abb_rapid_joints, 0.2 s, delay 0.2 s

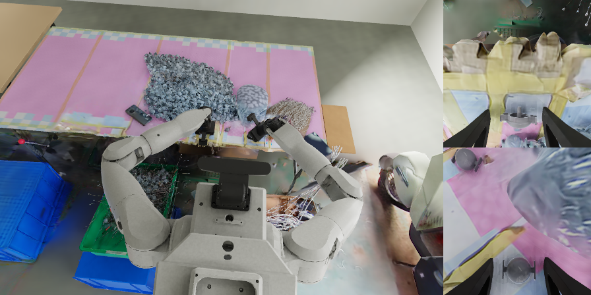R joints -53 -39 68 80 -46 -46 24, 703 -101 10, 31 47 -83, 79 -61 -5, 50. L joints 65 38 -81 -82 -41 -41 71, 674 153 18, 18 6 -98, -3 100 5, 51. Camera -165 14 1214, 54 3 -84, 9 -100 2
T_ROB_R: MoveAbsJ [-53.4,-39.5,67.7,79.6,-45.6,-46.0,24.0], vmax, fine, tool0;
T_ROB_R: g_MoveTo 50.0;
T_ROB_L: MoveAbsJ [65.4,37.8,-81.0,-82.0,-41.0,-40.9,71.1], vmax, fine, tool0;
T_ROB_L: g_MoveTo 50.7;

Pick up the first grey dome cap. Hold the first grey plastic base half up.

T_ROB_R: g_MoveTo 51.4;
T_ROB_L: MoveAbsJ [65.5,37.8,-80.5,-81.9,-41.2,-40.6,71.3], vmax, fine, tool0;
T_ROB_L: g_MoveTo 51.0;
